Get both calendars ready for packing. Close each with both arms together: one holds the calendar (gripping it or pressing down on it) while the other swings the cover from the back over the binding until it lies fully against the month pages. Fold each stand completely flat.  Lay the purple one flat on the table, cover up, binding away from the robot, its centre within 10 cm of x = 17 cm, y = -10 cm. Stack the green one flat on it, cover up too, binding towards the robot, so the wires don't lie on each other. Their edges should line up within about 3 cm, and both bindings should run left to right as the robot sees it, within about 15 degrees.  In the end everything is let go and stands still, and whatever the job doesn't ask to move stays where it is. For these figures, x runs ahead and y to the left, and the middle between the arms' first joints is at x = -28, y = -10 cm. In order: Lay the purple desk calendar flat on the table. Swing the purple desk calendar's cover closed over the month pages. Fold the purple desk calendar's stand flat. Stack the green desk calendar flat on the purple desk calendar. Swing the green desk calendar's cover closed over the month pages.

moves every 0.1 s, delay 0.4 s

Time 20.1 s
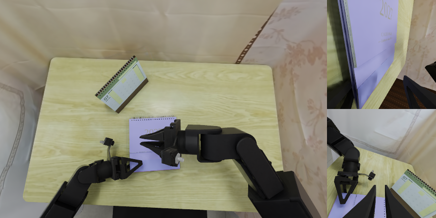C577 R485608257404527506497467594014e586608207 L476659238584551517551414502074e390626168

L482461525505502514500e491480528
L498440535510506516500e499476548
L503433536511506516500
L504436534510507517500
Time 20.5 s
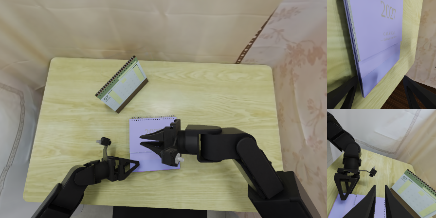C577 R485608257404527506497467594014e586608207 L471657238578561515562421501074e386622172

L503438533508508517500
L501444538508508520500
L500449543508509522500
L497466547506510522500
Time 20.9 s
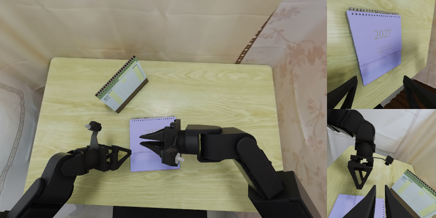C577 R485608257404527506497467594014e586608207 L466639250561578516579439492074e385611188

L494478550505510522500e519435542
L492495551502510522500e524441537
L490501553502511524500
L491507554501509523500
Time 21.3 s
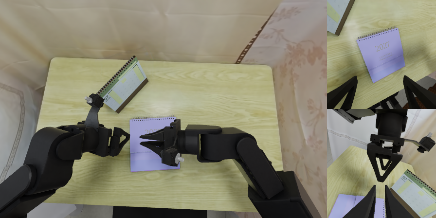C577 R485608257404527506497467594014e586608207 L467619264539591517590466474074e390591210

L492510552500509522500
L489507554501509522500e550463526
L488504555501509522500e556463523
L486499546502506518500
